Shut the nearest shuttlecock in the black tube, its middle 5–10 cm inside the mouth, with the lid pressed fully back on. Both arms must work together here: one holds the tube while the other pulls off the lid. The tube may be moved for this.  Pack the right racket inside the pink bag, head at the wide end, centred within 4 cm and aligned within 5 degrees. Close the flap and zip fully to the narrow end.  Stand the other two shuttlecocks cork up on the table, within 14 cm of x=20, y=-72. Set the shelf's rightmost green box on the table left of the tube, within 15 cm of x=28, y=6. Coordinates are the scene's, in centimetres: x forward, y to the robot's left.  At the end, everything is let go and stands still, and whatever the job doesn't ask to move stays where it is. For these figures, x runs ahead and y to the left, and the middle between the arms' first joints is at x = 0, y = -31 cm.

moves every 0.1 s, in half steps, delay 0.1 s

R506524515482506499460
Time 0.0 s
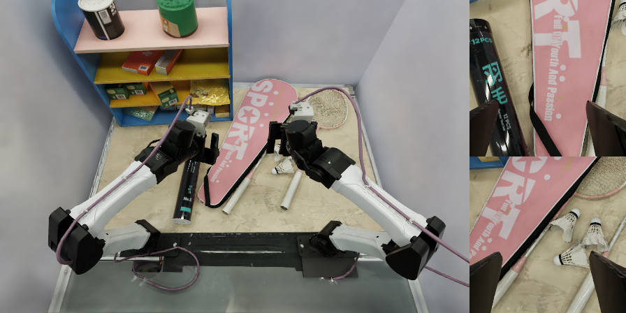C561 R537678365487550586599509510086 L474691364538558572592487462086

R511548531463512496460
R519580554435522496466
R518590562419530499493
R520596562410536508500
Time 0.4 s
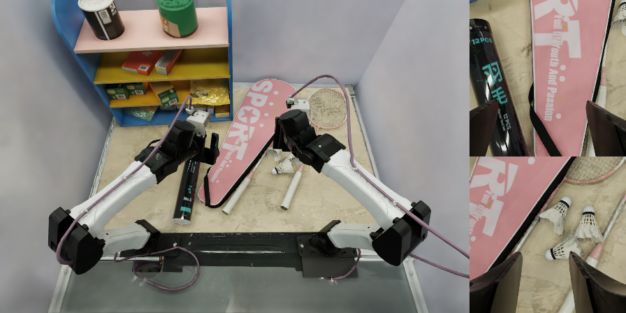C561 R540687372497566575600505500044 L474691364538558572592487462086

R520604551405538513500
R521608541404544519500
R518606536404548523500
R515602532407554529500
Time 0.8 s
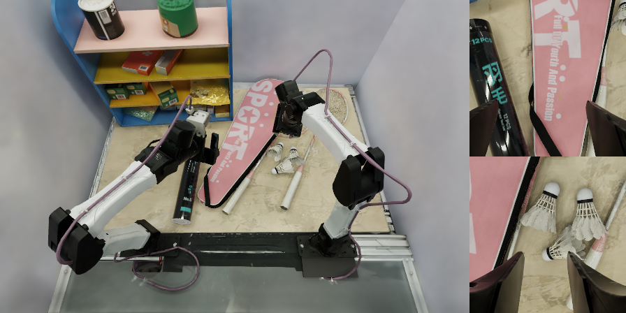C561 R545707388506594532596503474042 L474691364538558572592487462086

R515596530412556532500
R510576515425552528500
R506554501437544526500
R496518476456528517500
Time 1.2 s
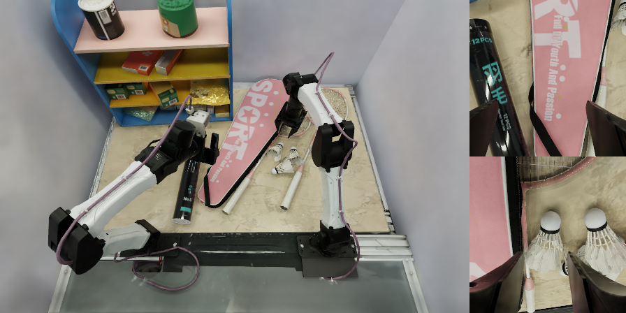C561 R549723398498600501587503451042 L474691364538558572592487462086

R486488466471516511500
R486474462481508505500
R487472472488504504500
R489476480492504501500
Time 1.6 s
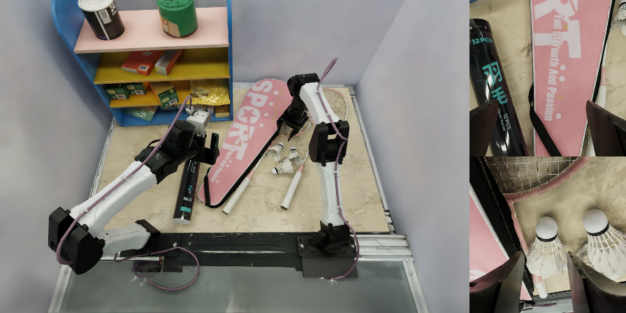C561 R549726397493599489582500443042 L474691364538558572592487462086

R491484481492502501500
R492484485494502501500
R493490491
R495496495
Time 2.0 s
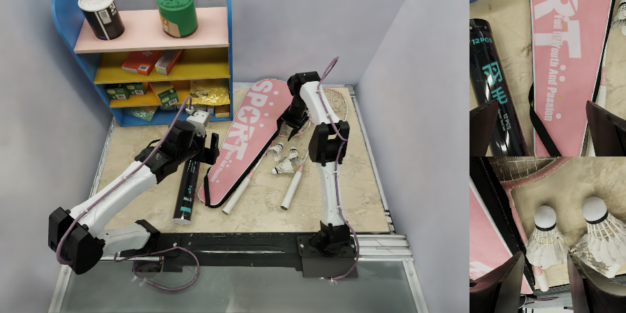C561 R549724396492599487581499442042 L474691364538558572592487462086

hold
hold
R502504502
R502504502
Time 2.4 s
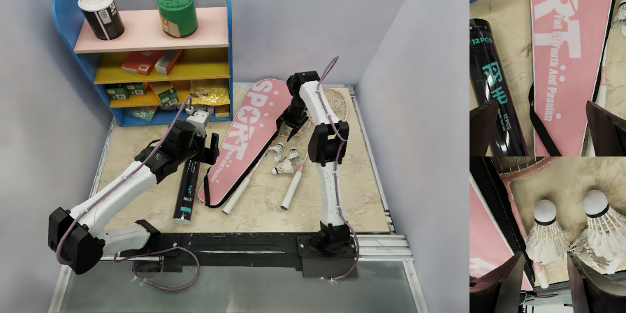C561 R548723395491599486581499442042 L474691364538558572592487462086

R502504502
R502504502
R502504502
R502504502
R502504502
R502504502
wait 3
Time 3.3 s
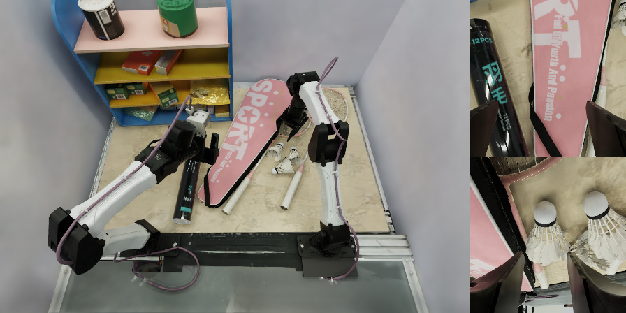C561 R548724395491599486581499442042 L474691364538558572592487462086

hold
hold
R494520491504496497500
R489540482507494495500
R487534484510494496500
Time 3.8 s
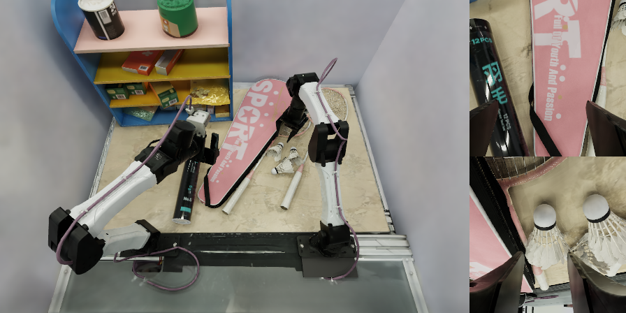C561 R548729391492598481581495442042 L474691364538558572592487462086

R483516505520492497500
R484502527528494500500
R490504524524496498500
R495506517518496497500
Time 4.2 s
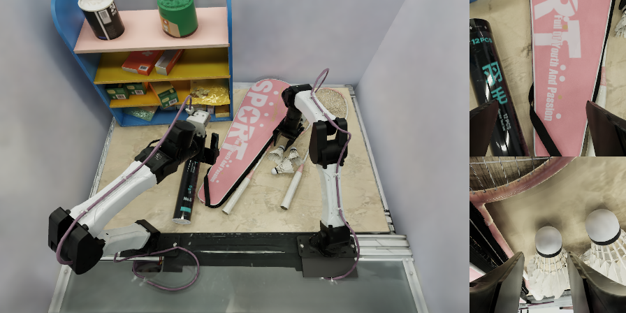C561 R546736389493598483583497444042 L474691364538558572592487462086

R497504519516496497500
R497500517514496496500
R498498514512498496500
R498496512512498496500
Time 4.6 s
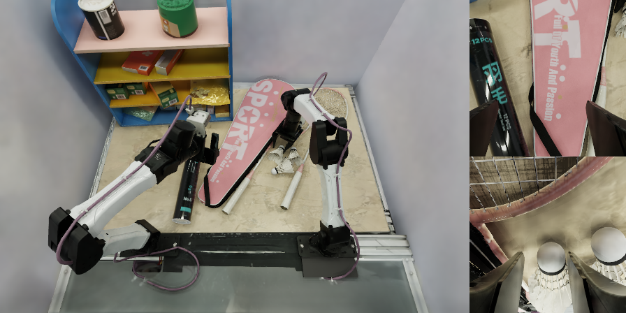C561 R546739390493599486583498444042 L474691364538558572592487462086

R498500511510498496500
R499500508508498497500
R497496509508498497500
R499496506508498497500
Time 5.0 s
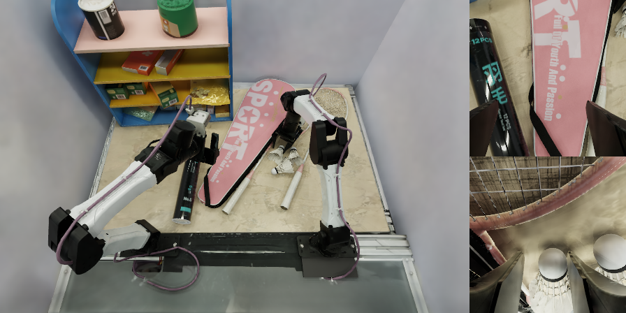C561 R546740390493599486583498444042 L474691364538558572592487462086

R499496506508498497500
R499496506506498497500
R499496506506498497500
R499496506505498495500
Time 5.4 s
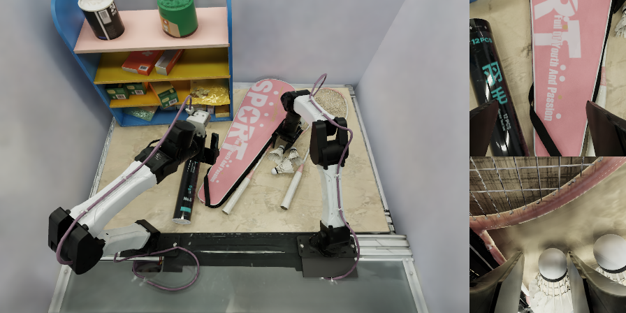C561 R546740390493599487583499444042 L474691364538558572592487462086

R499496506506498497500
R499496506506498497500
R499496506
R501496504
R501496504
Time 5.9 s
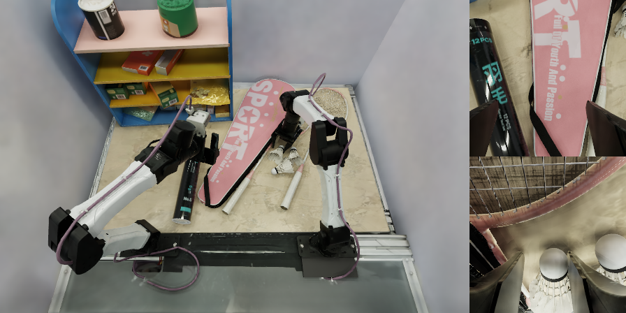C561 R546740390494599489584499445042 L474691364538558572592487462086

R502496502
R502496502
R502496502
R502496502
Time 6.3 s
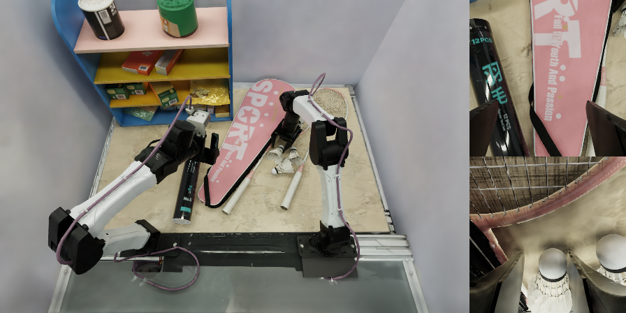C561 R546740391494599489584499445042 L474691364538558572592487462086

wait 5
R500496500500500500493
R500498502500500500493
R500498502500500500486
R500498500500500500486
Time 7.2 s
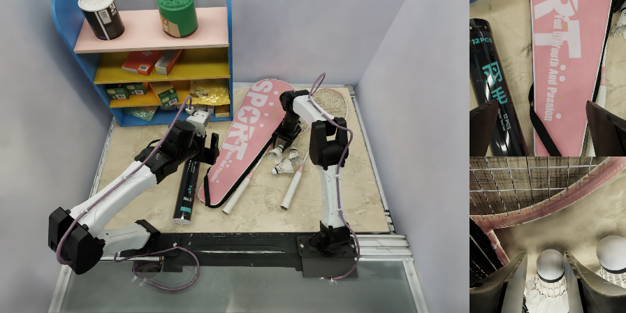C561 R546740391495599490584499445033 L474691364538558572592487462086

R500498500500500500486
R498498500500500500486
R498498500500500500486
R498498500500500500487
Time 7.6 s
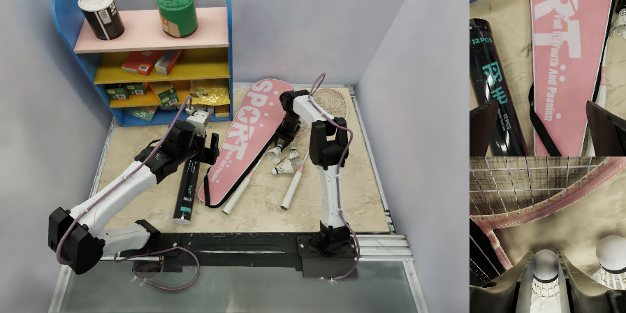C561 R546740391495599490584499445022 L474691364538558572592487462086

R500498500500500500493
R498498500500500500493
R500498500500500500493
hold
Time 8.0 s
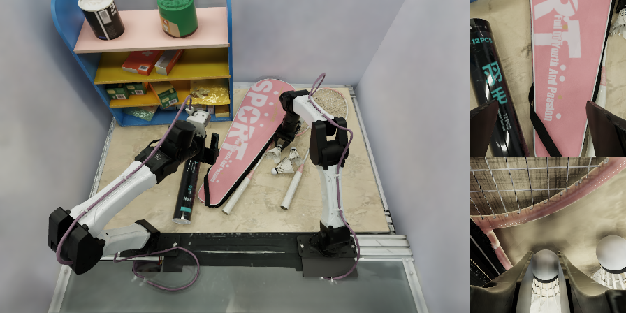C561 R546740391495599490584499445022 L474691364538558572592487462086

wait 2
R500468500
R500438500
R506390497
R515356490502500498490
R557350467517502489490
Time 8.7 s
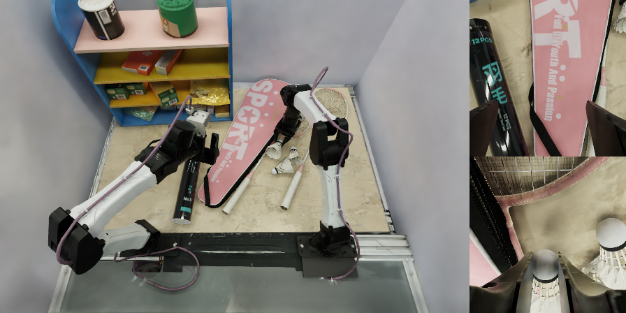C561 R545731394494600493584501445022 L474691364538558572592487462086

R599360446530504483490
R639388429554504467490
R658412449578502455490
R656450477596502442490
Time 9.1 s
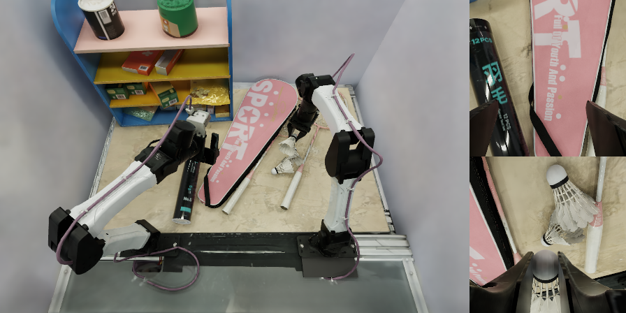C561 R561706380505599513582503443022 L474691364538558572592487462086

R648470503605502435490
R641488520608510426490
R644492528607520420490
R652494528600538415490
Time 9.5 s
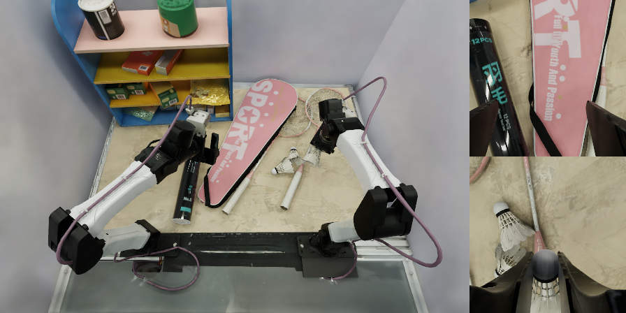C561 R581705371533577554583504445022 L474691364538558572592487462086

R658490524596552414490
R660500513582572414490
R667510494572588416490
R643524485558584432490
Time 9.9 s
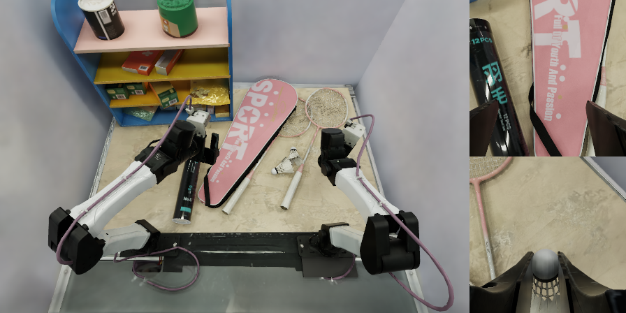C561 R598709372563542565573496431022 L474691364538558572592487462086

R622544477548576444490
R593536471538562460490
R564518472532546473490
R543498477527532481490
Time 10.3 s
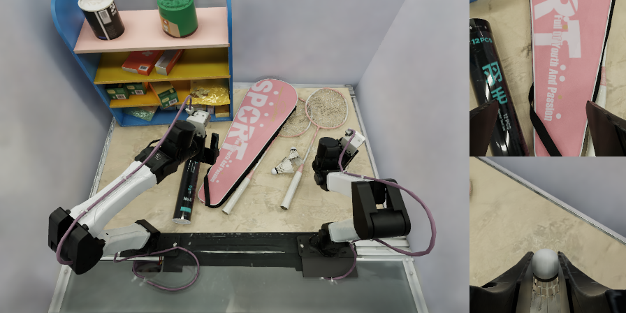C561 R609716371582522552555491417022 L474691364538558572592487462086

R524480486525518490490
R515482492517512495490
R512502488508508497490
R510512486500506498490
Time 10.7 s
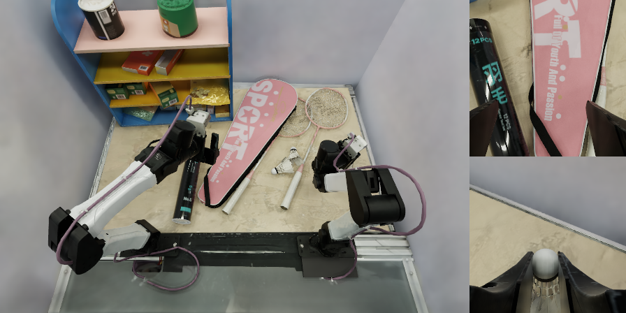C561 R612713371587512547547499412022 L474691364538558572592487462086

R508514487
R506516487
R505514491
R501508496
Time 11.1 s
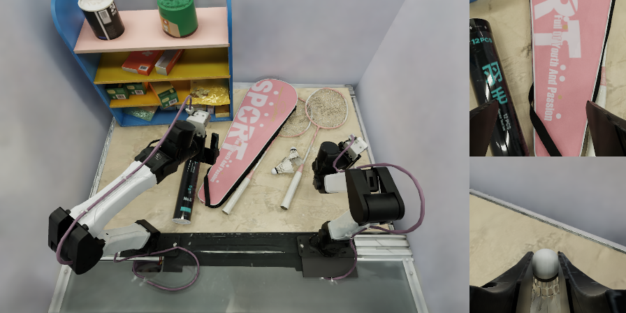C561 R613714369589511545545499411022 L474691364538558572592487462086

hold
hold
hold
R498516502
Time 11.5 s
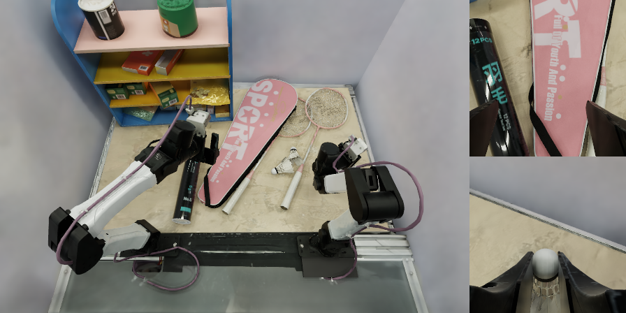C561 R614714369589511545545498411022 L474691364538558572592487462086

R498526502
R500534500
R500524500
R499514504
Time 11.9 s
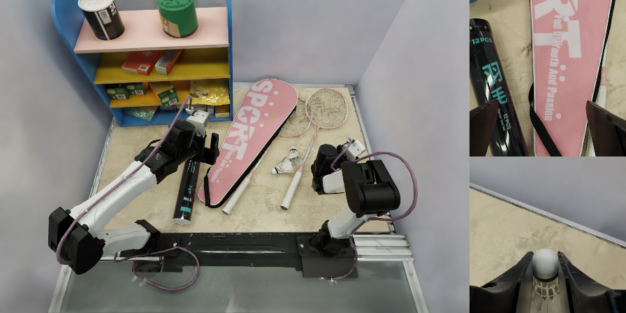C561 R614719368589513544545495411022 L474691364538558572592487462086

R499508506508498501490
R499512504506498499490
R498514502
R499512504
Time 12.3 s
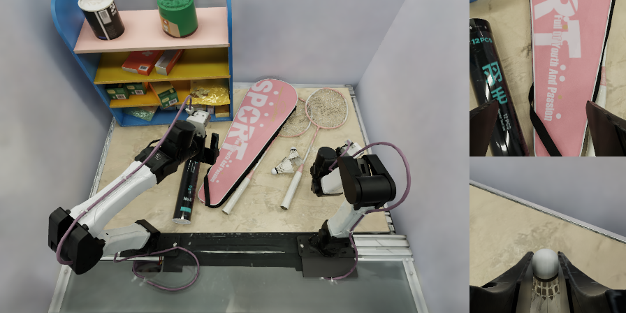C561 R614721368589512544545497411022 L474691364538558572592487462086

R499514504
R498514502
R496512503
R496512501494496501539
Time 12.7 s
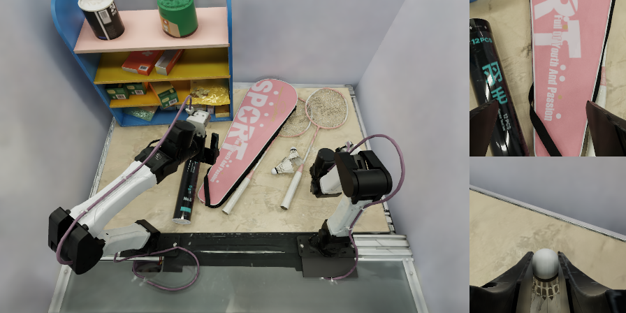C561 R614722369589509544544500410022 L474691364538558572592487462086

R496512501492496501539
R496512501492496501532
R496512501494496501500
R496510503
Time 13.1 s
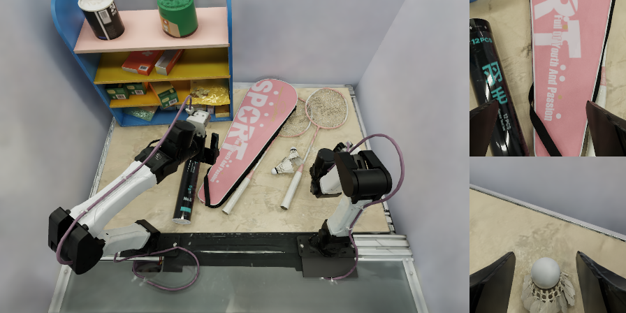C561 R614722368589510544544499410060 L474691364538558572592487462086

R496506503
R497504505
R499502504
hold
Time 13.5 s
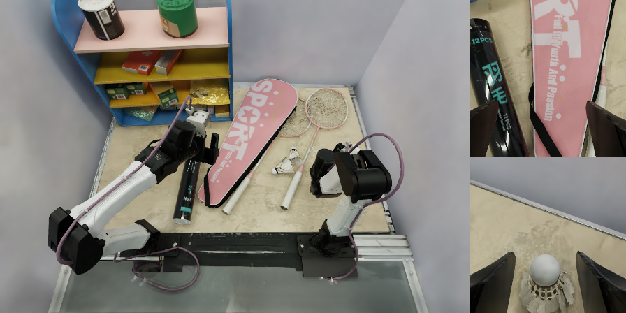C561 R614723368589511545545497411060 L474691364538558572592487462086

hold
hold
hold
R493472497
R489444494
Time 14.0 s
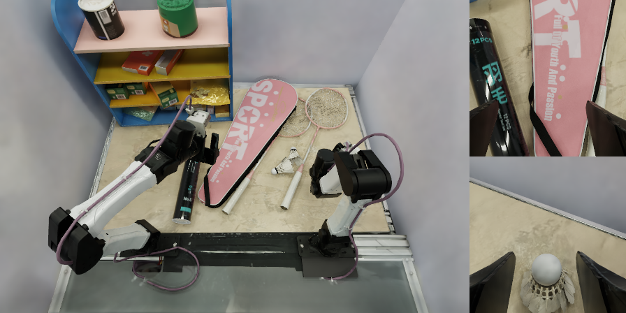C561 R614724369589511545546497411060 L474691364538558572592487462086

R480406491
R474378490
R448408504476480504493
R428448518448460506493
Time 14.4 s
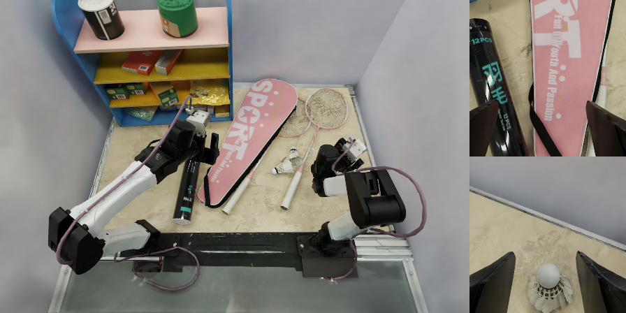C561 R610708369587510549549502413058 L474691364538558572592487462086

R412504530419442511486
R402546534399432516488
R398570534389432526490
R393574529386434532500
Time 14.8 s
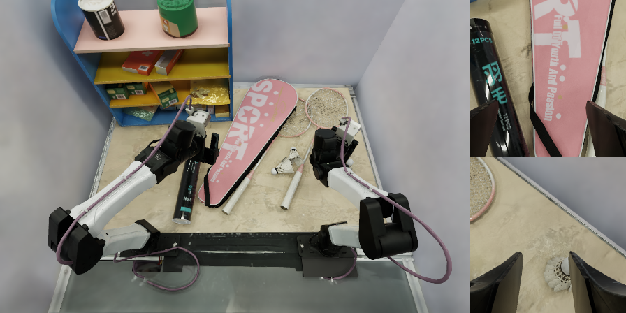C561 R598706376570535563571478433042 L474691364538558572592487462086

R390574523385442541500
R389568514384450547500
R391562505385460553500
R394554499383470557500
